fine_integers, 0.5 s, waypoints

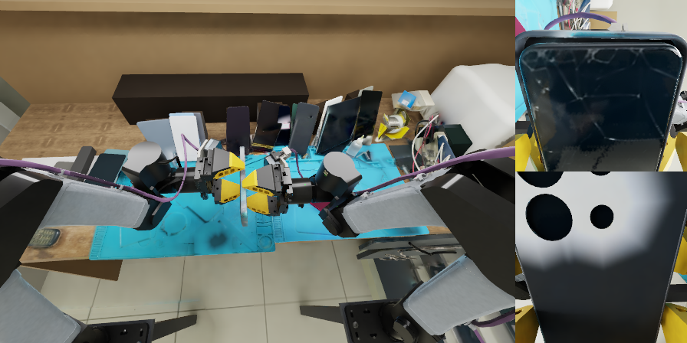R 255 -6 157, 1 100 -1, -1 -1 -100, 76. L 292 11 158, 0 -100 0, 2 0 100, 92. Camera 55 2 565, 53 -7 -85, -7 -100 4
25515,-630,15702,-15775,152,68,7649,29246,1093,15848,15744,105,-134,9246

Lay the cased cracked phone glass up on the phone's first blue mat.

25516,-630,15719,-15770,145,61,7042,29282,1084,15620,15767,92,-104,8590
